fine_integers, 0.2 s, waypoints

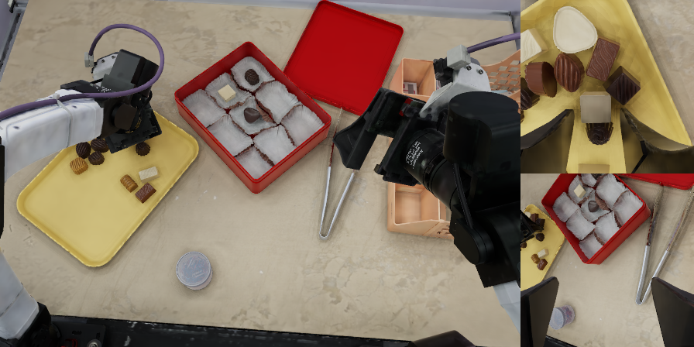R 282 -177 263, 76 34 -56, 8 -90 -43, 87. L 384 221 25, 44 25 -87, 49 -87 0, 45. Camera -3 -43 808, 38 2 -92, 7 -100 1
28188,-17693,26279,-24363,1597,-11575,8660,38367,22073,2518,-28155,-7430,-7564,4533

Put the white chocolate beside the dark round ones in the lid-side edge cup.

28198,-17696,26299,-24356,1595,-11586,8660,38304,22014,2473,-28197,-7429,-7521,4113
